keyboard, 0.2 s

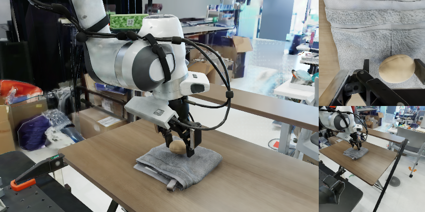R 54 359 644, 15 98 14, -70 0 71, 69. Camera 400, 0 35 94, 100 0 0

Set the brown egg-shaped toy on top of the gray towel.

> r1 x1
